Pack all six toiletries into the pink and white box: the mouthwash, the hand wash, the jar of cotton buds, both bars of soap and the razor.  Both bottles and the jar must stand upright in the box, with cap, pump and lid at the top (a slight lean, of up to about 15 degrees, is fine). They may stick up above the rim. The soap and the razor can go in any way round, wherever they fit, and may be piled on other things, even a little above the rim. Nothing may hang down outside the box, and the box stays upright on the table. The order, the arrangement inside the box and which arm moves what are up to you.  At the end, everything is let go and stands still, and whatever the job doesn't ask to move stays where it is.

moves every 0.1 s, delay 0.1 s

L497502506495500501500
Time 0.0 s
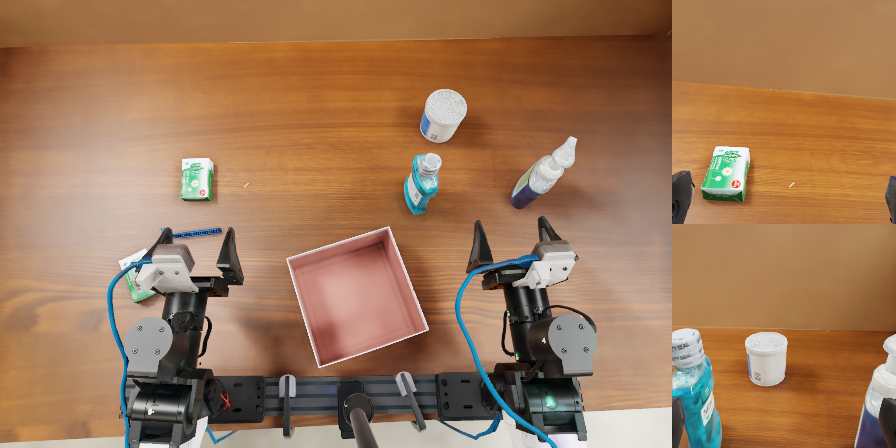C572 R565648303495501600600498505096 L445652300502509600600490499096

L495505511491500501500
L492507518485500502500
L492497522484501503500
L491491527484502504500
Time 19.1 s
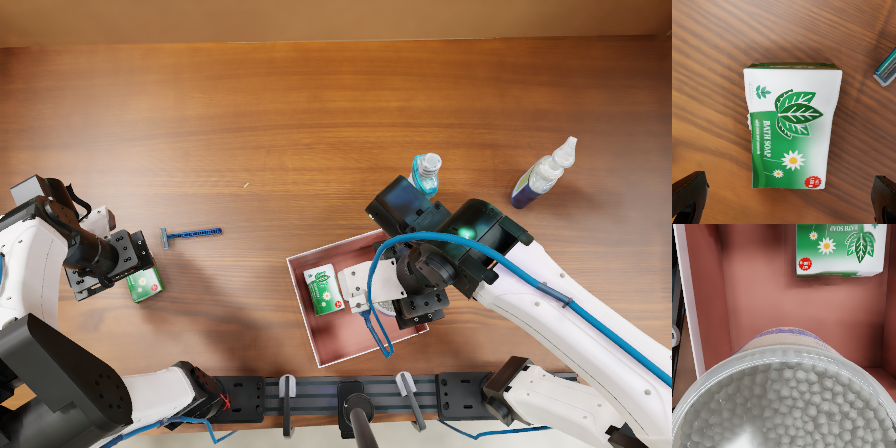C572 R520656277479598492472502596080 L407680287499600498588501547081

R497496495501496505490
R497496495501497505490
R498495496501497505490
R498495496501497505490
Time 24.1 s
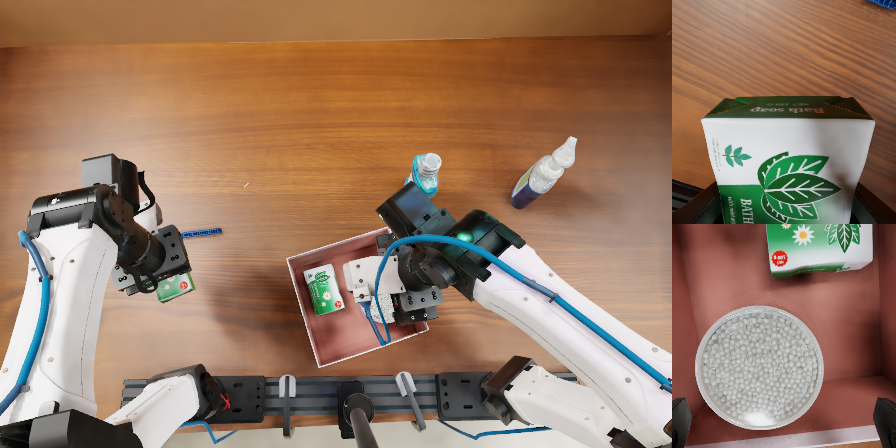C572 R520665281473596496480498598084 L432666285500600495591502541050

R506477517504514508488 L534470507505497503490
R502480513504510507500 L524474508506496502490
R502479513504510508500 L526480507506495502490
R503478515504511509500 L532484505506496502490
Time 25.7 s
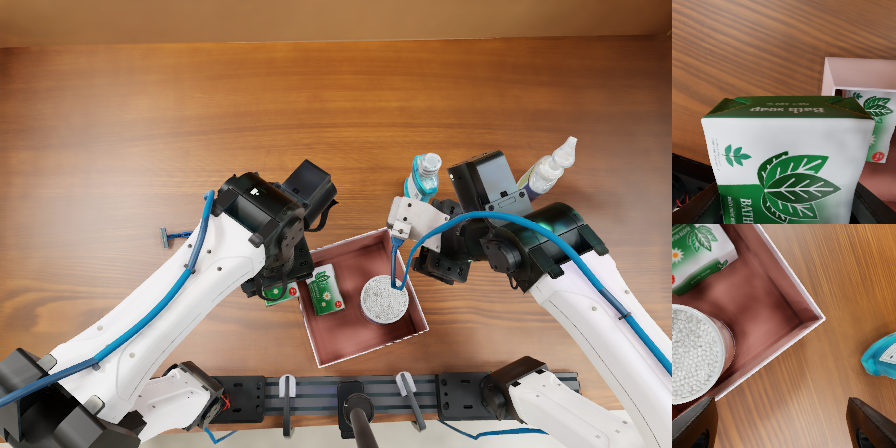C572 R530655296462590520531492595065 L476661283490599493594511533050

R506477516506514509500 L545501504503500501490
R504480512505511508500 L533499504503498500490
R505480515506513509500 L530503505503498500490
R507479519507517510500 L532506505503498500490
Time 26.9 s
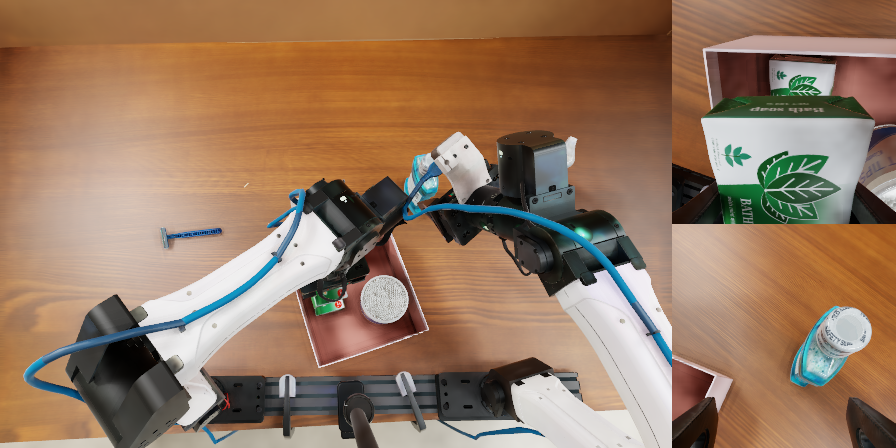C572 R538645314463576553578494563065 L494665283488599495594513532050

R511497509503515505500
R511497509503514504500
R511498508502513504500
R509498505502510503500
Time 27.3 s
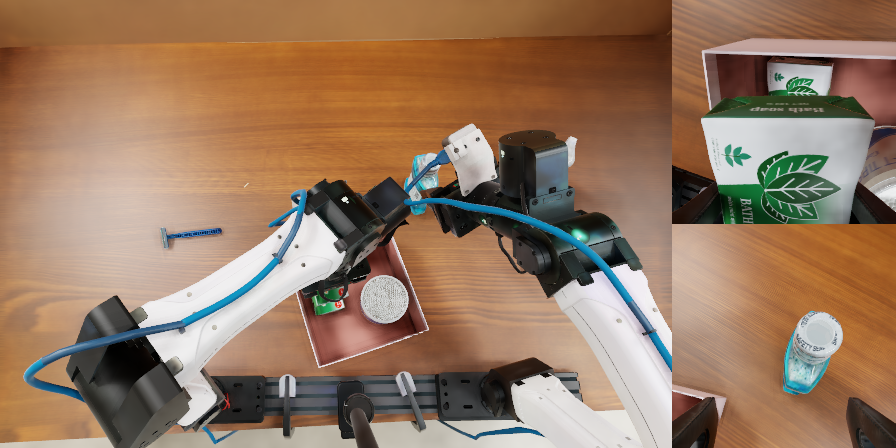C572 R539645317467574559586497551065 L494665283487599496594513532050

R508500505502510503500
R507502505502510503500
R506503506502510503500
R505503503502508502500
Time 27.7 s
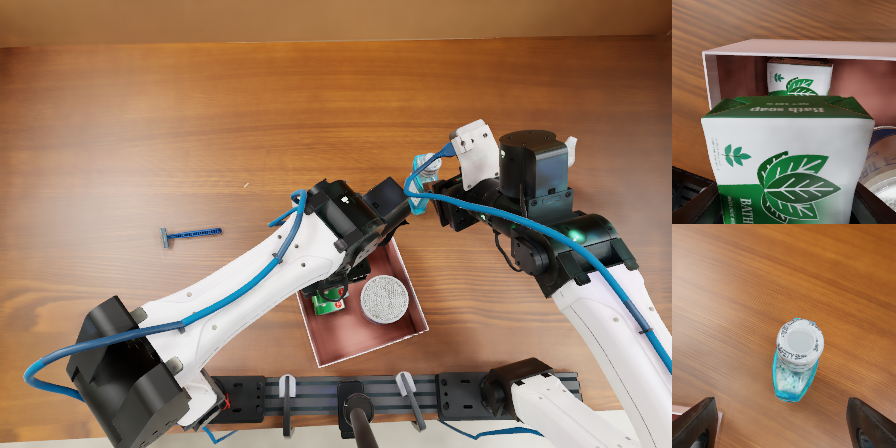C572 R541645320470572563590500543065 L494665283487599496594513532050

R505502501501505501500
R504501500501503500500
R503499499
R503499499
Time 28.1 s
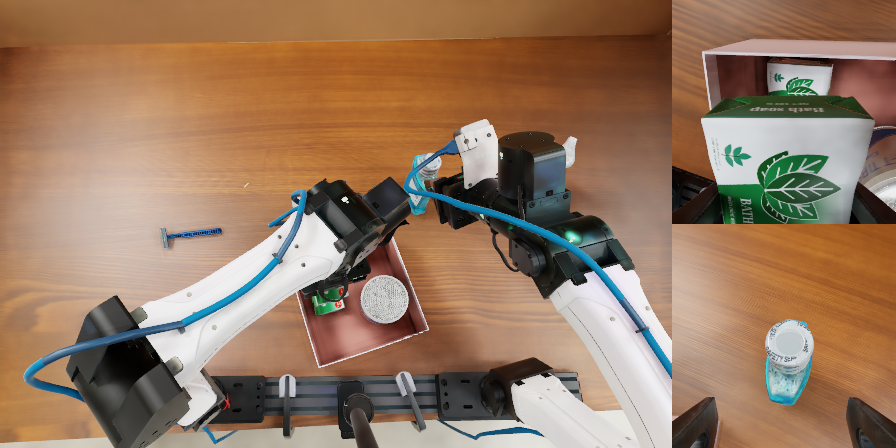C572 R542646320472571564592501539065 L494665283487599496594513532050

R503499499
R502498499
R501497500
R501498500
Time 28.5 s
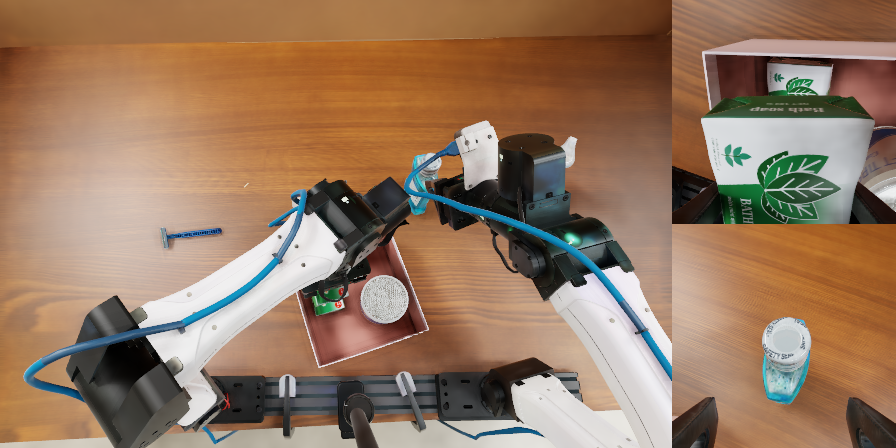C572 R542646320473571565592501538065 L494665283487599496594513532050

hold
hold
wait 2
R497507507 L499513498
R495514514 L497525496
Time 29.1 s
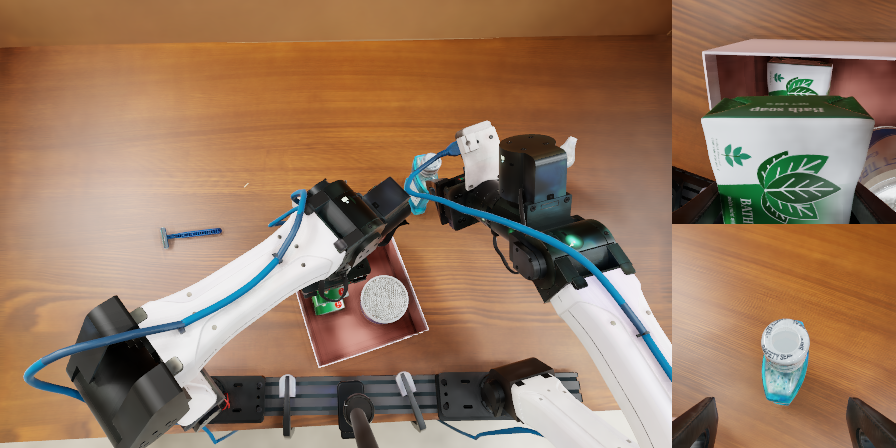C572 R542645321473570566592500538065 L494665284488599497594513532050

R494524519 L493537493
R493532520497500499500 L489542490496500503490
R493530518497500499500 L491539492496500503490
R493526515497500499500 L490537491496500504490
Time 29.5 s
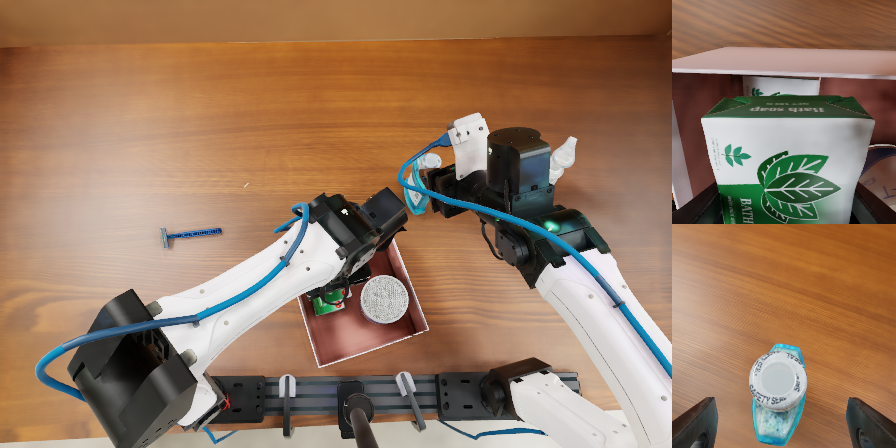C572 R540650328472568568593500538065 L495674284491600499594509532050

R492521512497500499500 L492530493496500504490
R492519511497499499500 L494525496496500503490
R494514506497499499500 L495517496497500503490
R495509503497499499500 L492512494497500503490
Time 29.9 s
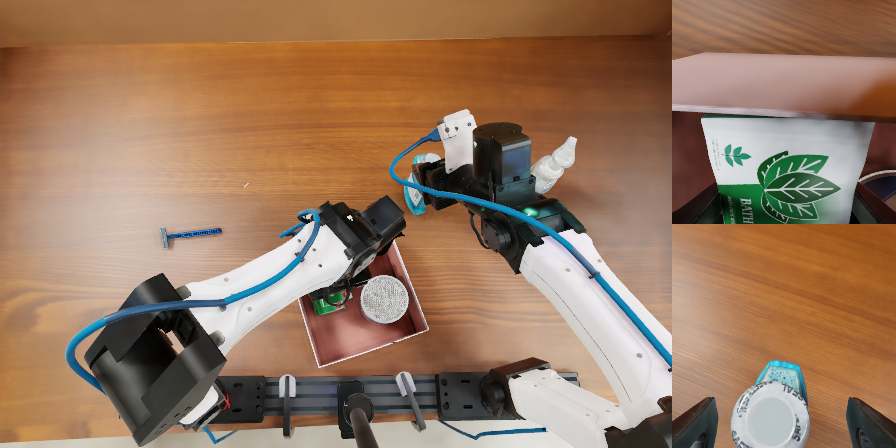C572 R539656332473569568593499537065 L496682285490599498594510532050

R496504501498499500494 L491509493497500503490
R496504501498499500494 L491508493497500503490
R496504501 L491508493497500503490
R496504501 L491508493497500502490
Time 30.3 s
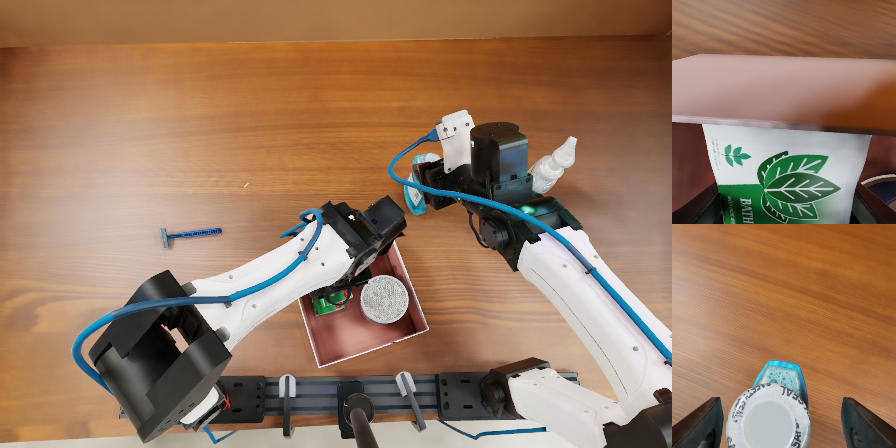C572 R539657332473569567593499537060 L496683285489599498594511532050

R496502501 L492507494497500502490
R497499501 L496504496
R497497502500500500493 L499502498499500500506
R498497502501500500493
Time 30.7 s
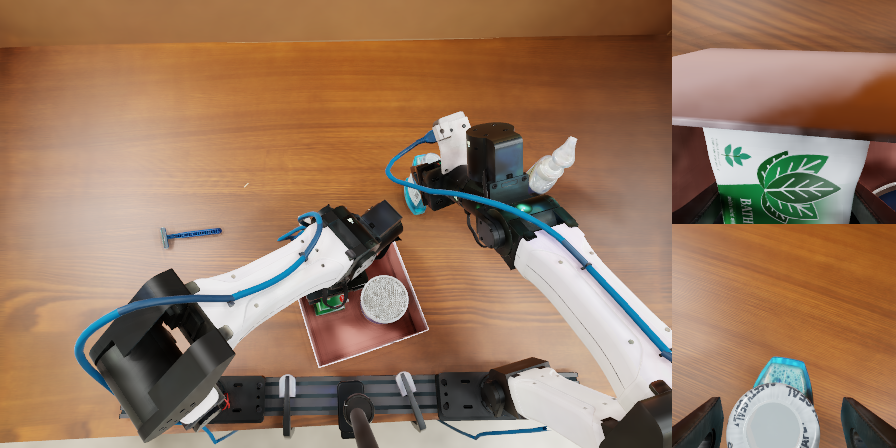C572 R538658332473571566593500538058 L494684283487599496594513532050

R499496502
R500495503
R500495503
R500496502
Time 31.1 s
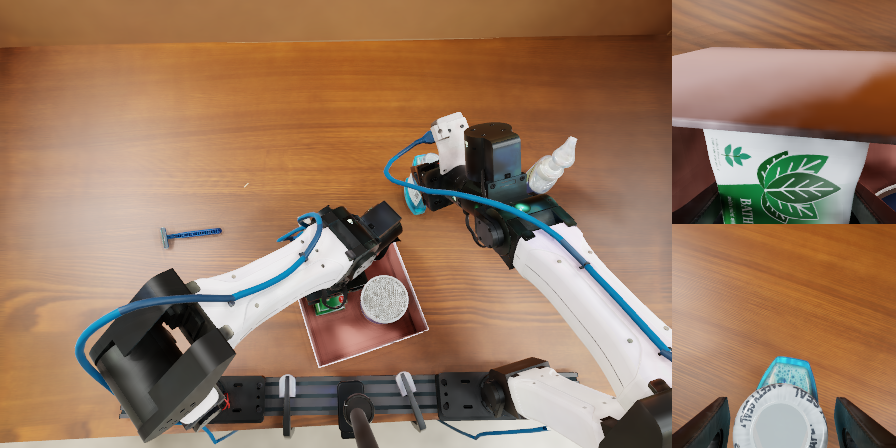C572 R538658332473571565592500538053 L494685283487599496594514532050

R501498501501500500466 L501500500500500500514
R501499501500500500466 L500499500500500500511
R501499500500500500484 L500499500500500500505
R500499501500500500487
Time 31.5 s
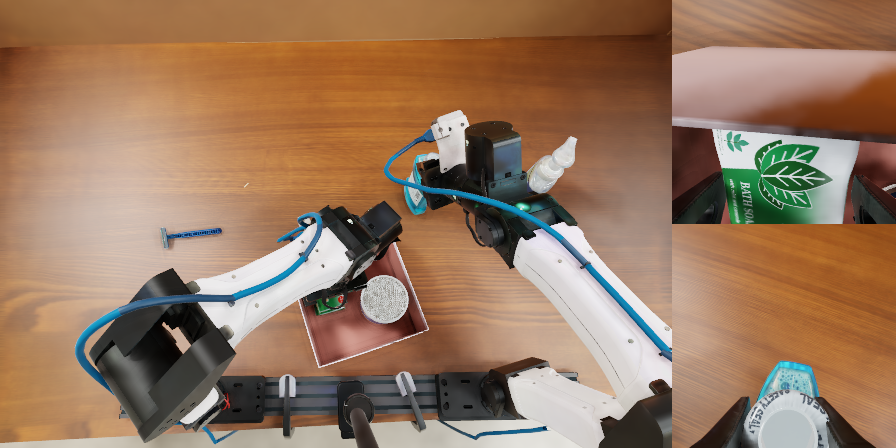C572 R538658332473570566592500538032 L494685283487599496594514532061

R500499501500500500487
R500499500500500500487
R500486501 L503487502
R500473502 L505475504
R497458498502496501490 L507456506
